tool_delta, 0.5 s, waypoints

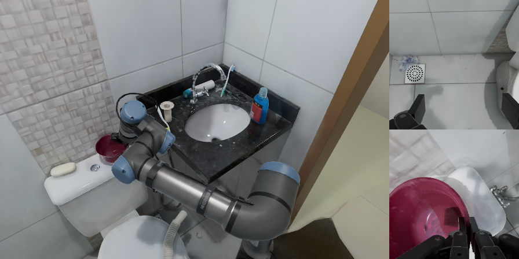R -277 751 723, -30 88 38, 95 27 12, 7. L -580 771 186, -29 88 38, 80 0 60, 88. Camera 701, 0 68 74, 100 -1 0

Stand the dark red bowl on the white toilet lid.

R505496474500500500493
